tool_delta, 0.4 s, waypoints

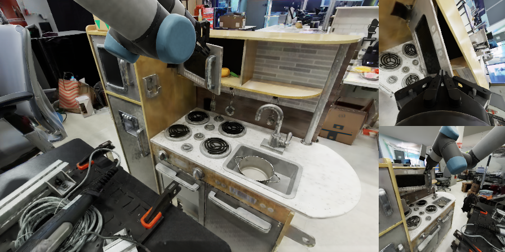R 46 123 637, 56 62 55, 70 -71 9, 1. Camera 581, -2 55 84, 100 3 0

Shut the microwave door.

R500519522500502498499
